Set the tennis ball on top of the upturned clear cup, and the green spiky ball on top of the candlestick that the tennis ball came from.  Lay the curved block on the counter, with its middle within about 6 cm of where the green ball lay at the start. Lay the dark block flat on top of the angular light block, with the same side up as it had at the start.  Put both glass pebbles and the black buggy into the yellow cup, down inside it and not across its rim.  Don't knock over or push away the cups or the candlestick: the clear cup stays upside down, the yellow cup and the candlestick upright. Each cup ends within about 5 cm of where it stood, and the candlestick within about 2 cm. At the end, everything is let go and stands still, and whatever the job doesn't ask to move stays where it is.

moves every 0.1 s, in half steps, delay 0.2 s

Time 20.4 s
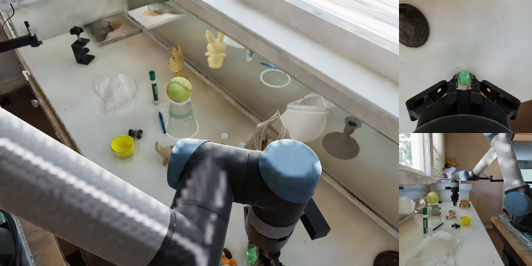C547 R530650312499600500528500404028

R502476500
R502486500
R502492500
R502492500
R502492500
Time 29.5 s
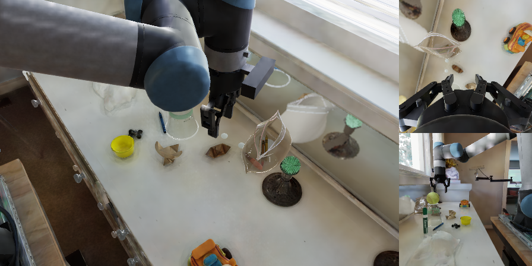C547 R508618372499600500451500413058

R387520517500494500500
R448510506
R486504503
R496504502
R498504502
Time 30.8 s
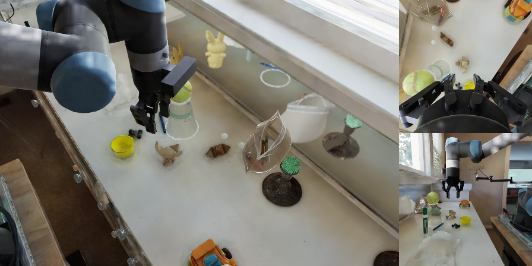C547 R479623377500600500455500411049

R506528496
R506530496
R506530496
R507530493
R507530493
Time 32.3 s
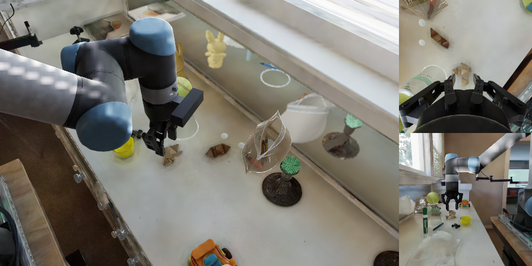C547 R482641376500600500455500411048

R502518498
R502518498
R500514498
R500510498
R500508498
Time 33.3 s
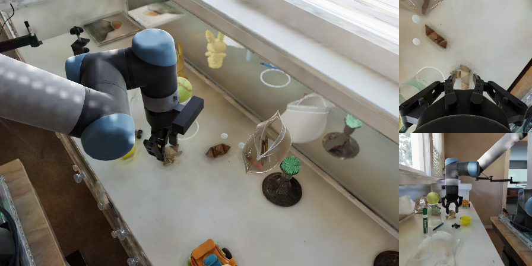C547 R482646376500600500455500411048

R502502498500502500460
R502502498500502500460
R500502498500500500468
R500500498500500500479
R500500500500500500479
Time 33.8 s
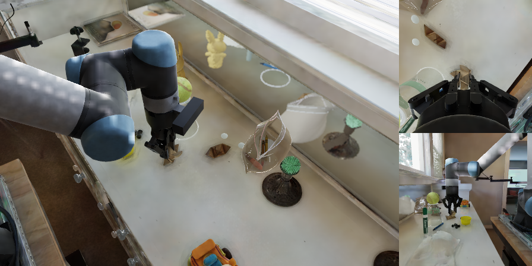C547 R482647376500600500454500411021

R500500500500500500479
hold
R500496500
R500492500
R500484500
R502476500
R502470500
R502470500
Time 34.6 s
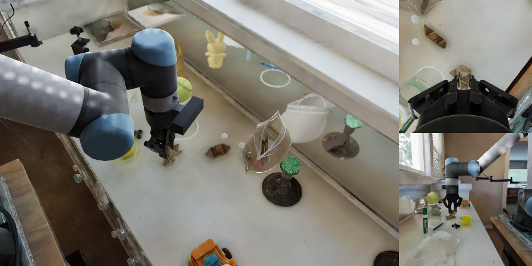C547 R482646375500600500454500411021

R502480500
R504488502
R504494502
R504494502
R502496500
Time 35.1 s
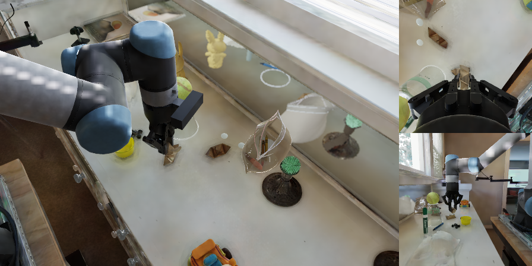C547 R482642375500600500454500411021

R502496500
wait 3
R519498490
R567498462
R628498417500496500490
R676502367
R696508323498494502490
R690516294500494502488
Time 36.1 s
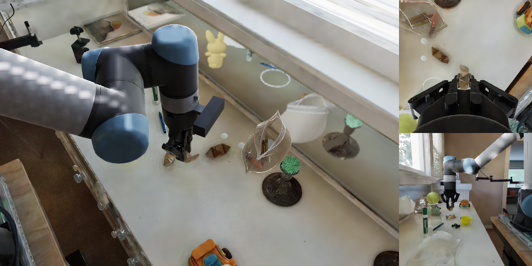C547 R492641369500600500455500411021

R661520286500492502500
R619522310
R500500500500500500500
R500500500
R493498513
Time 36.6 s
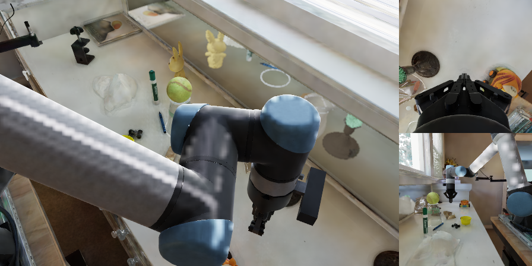C547 R532643325500600500459500409001

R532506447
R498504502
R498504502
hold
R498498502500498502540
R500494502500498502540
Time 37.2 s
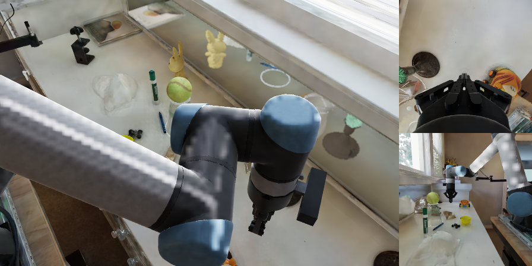C547 R532643325500600500459500409001

R500488500500498500540
R500486500500500500533
R500488500500500500521
R502494500500500500508
R502496500
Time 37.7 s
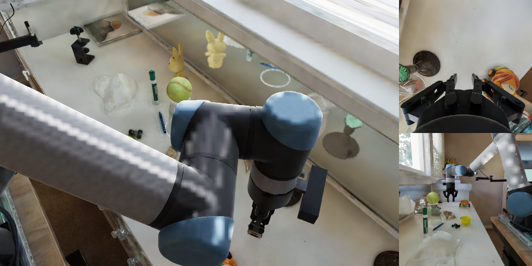C547 R532641326499600500459500409044

R502496500
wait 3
R483498532
R433498608500498500500
R365500692500496500500
R310504727500494500500
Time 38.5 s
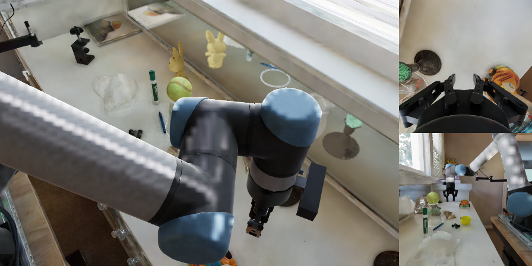C547 R530641329499600500459500409048

R300508699500494498500
R346508629
R425504558
R481502514
hold
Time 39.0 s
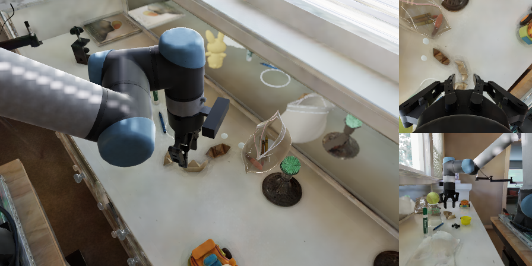C547 R494641369500600500463500407048

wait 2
R506508500500488502500
R514516499500478502500
R520520496500470500500
R522520496500470500500
R520520496500470500500
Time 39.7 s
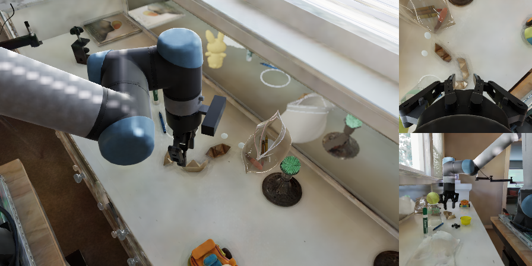C547 R494643369500600500471500404048

R518522497498470500500
R512514497500482500500
R510516497500484500500
R506518498500482500500
R506520498500480500500
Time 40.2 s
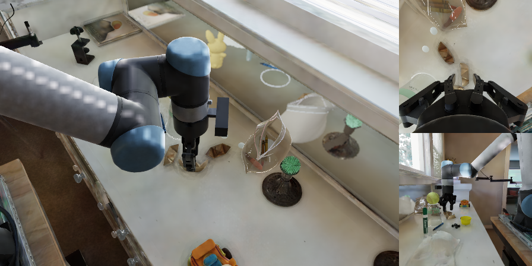C547 R498647369500600500491500400048

R502518498500490500500
R500518498
R500514498
R500512498
R500510498
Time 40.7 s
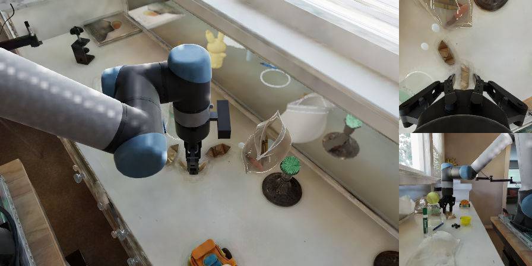C547 R499650369501600500500500400048

R500510498
R500508498
R498506498
R498506498
R498504498500500502460
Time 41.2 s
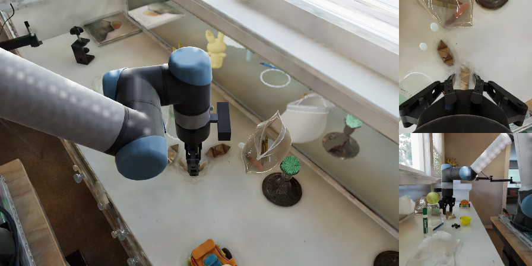C547 R499651369501600500500500400048

R500504498500500502460
R500502498500500502460
R500502500500500500467
R500500500500500500479
R500500500500500500479
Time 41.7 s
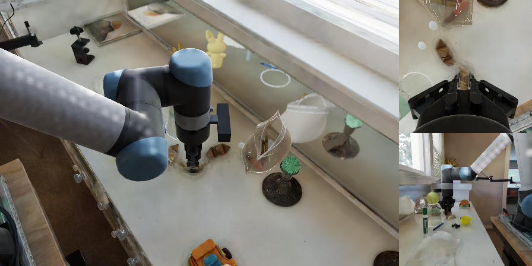C547 R498652369500600500500500400021

R500500500500500500479
hold
R500496500
R500492500
R500484500
R502476500
R502472500
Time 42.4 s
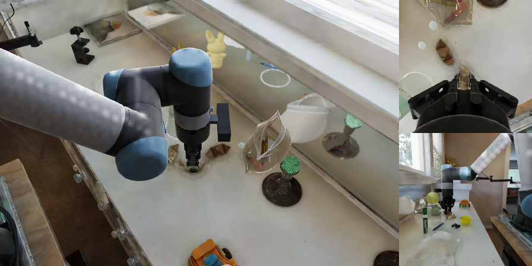C547 R498652369500600500500500400021

R502470500
R502480500
R502486500
R504494500
R502494500
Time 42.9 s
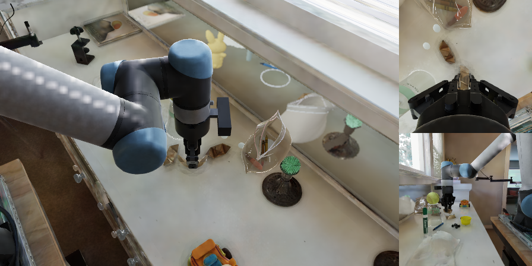C547 R498647369499600500500500400021

R504494500
R502496500
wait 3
R526496476
R589492408500504500490
R657490318500508500490
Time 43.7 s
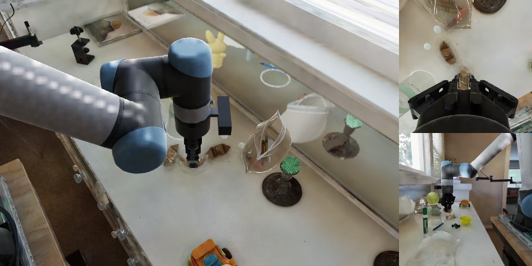C547 R499647368500600500500500400021

R683492244500510500490
R615498320
R582500333500504502490
R552502377500504502490
R544502396
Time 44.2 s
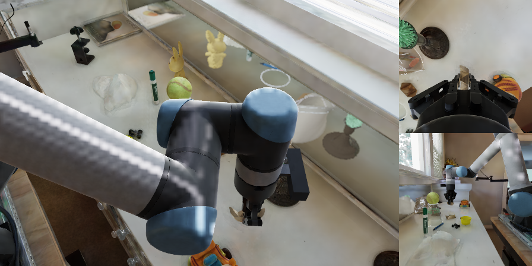C547 R527644330501600500495500400021

R508504473
R500504500
R500504502
R500504502
R498506502
R498504502
hold
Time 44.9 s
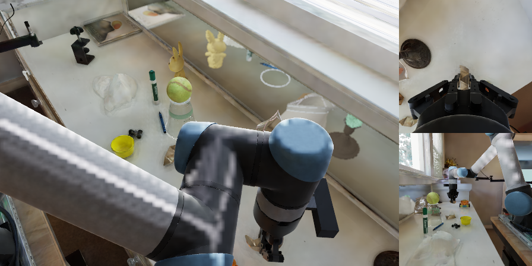C547 R534644316500600500493500400021

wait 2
R506508500
R514514499
R516522499
R512524501
R506522501
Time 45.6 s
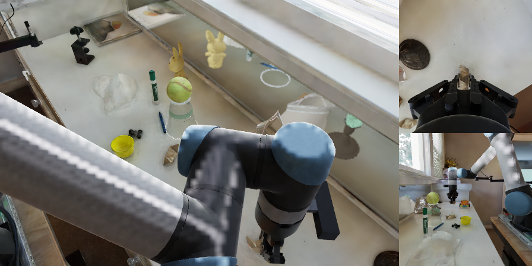C547 R534646316500600500493500400021

R502520502
R500514500
R498512500
R500508500
R500508500
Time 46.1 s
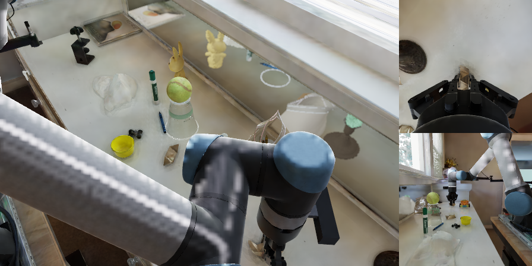C547 R536650316500600500493500400021

R500504500500500500521
R500502500500500500521
R500500500500500500521
R500500500500500500515
R500496500
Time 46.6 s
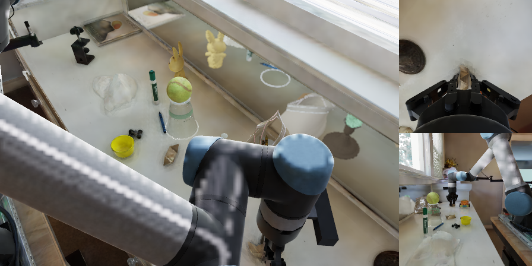C547 R536651316500600500493500400034

R500492500
R500482500
R500470500
R502464500
R502462500
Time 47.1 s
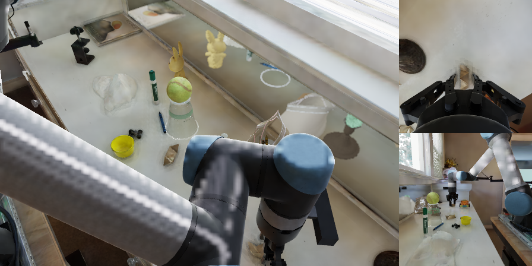C547 R535650316499600500493500400042

R504462500
R502462500
R502462500
R502462500
R504460500
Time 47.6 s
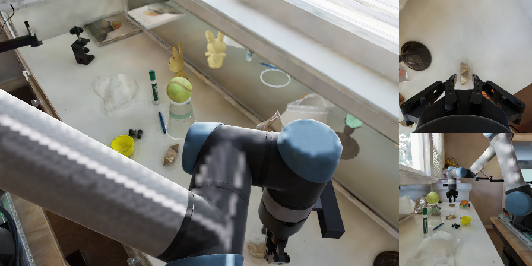C547 R535644316499600500493500400042

R504460500
R502460500
R502462500
R502472500
R502484500
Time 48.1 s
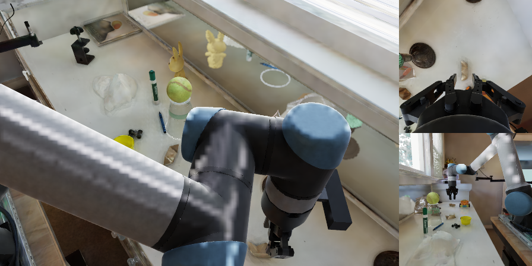C547 R535637316499600500493500400042

R502492500
R502492500
R502492500
R502492500
R502494500
hold
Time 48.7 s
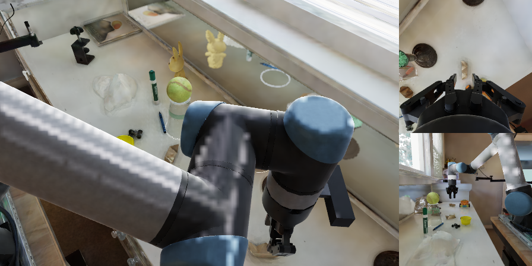C547 R536635316499600500493500400042

hold
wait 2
R495500531500494500500
R479502610500476500500
R449506707500456500500
R414508772500440500500
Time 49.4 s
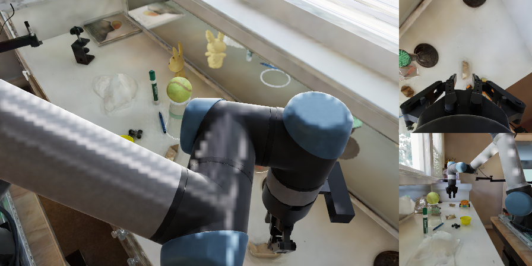C547 R535634319500600500496500400042

R385508779500438500500
R377508737500444500500
R405508656500460500500
R452506570500480500500
R487504515
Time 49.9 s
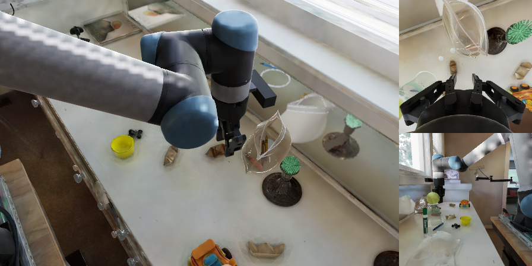C547 R515635374500600500537500407042

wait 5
R502508502
R506518503
R508526503
R506528505
R506528505
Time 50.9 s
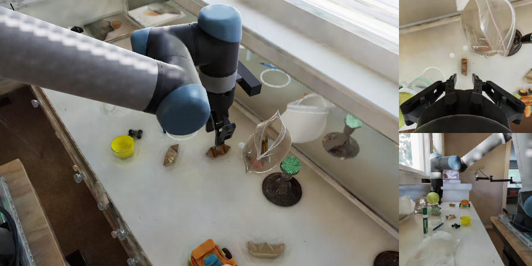C547 R512637379500600500542500409042

R506530505
R506532505500502502500
R504532506
R504530506
R504530506
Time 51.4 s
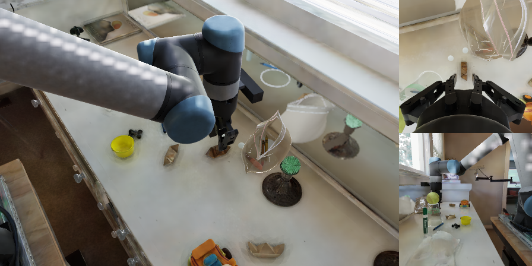C547 R513643380500600500542500409042

R502530506
R500530506
R498522504
R498522504
R498520502
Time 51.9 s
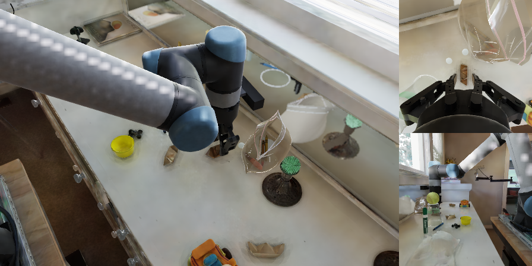C547 R515648381500600500542500409042

R498518502
R496514502
R496514502
R496514502
R498512502
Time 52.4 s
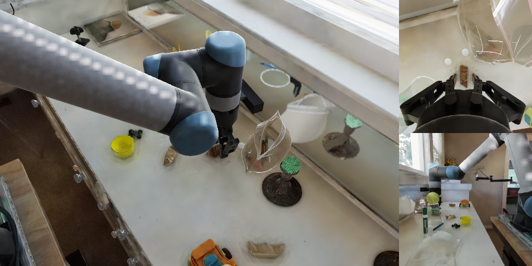C547 R515650381500600500542500409042

R498510502
R498508502
R498506502498500500460
R498508502498500500460
R498506502500500500460
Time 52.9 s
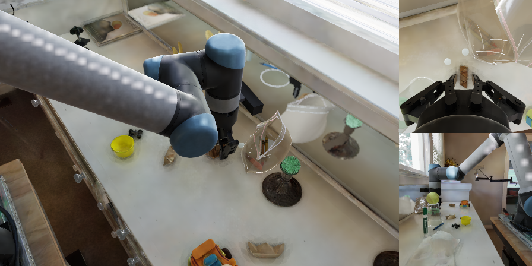C547 R515651381500600500542500409042

R498504502500500500473
R498502500500500500481
R498502500500500502481
R498502500500500502481
hold
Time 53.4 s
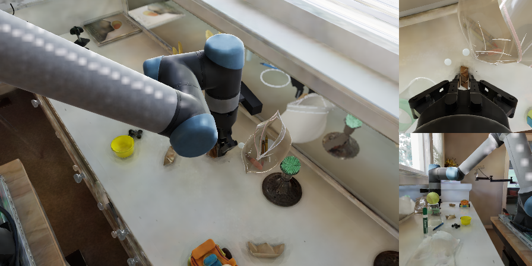C547 R515652381501600500542500409019

R500498498
R500494498
R500484500
R500476500
R502470500
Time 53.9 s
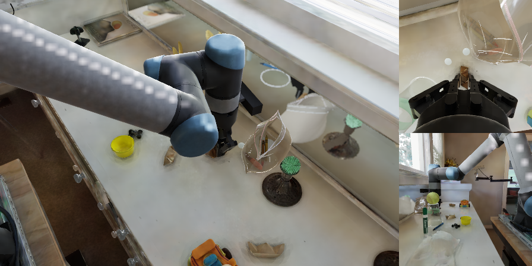C547 R514652381500600500542500409019

R502468500
R504476500
R504484500
R506490500
R504490500
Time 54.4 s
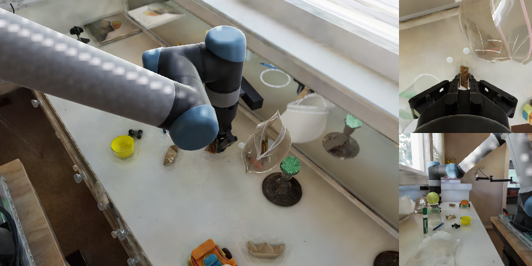C547 R514648381499600500542500409019

R504494500
hold
hold
hold
hold
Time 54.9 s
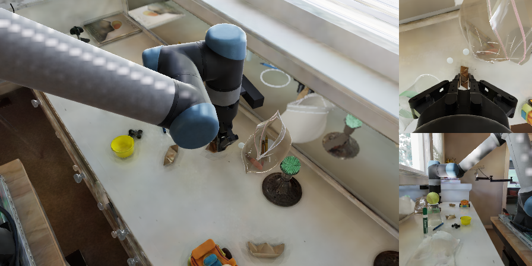C547 R514647381500600500542500409019

R498498500
R494496497500492500490
R485492493500482500490
R475490488500472500490
R467488487500466500490
R460486483500458500490
R456484482500452500490
R452482478500448500490
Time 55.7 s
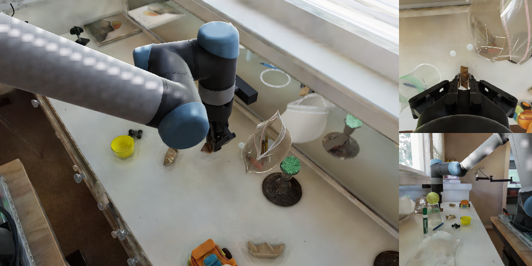C547 R510644379500600500557500418019

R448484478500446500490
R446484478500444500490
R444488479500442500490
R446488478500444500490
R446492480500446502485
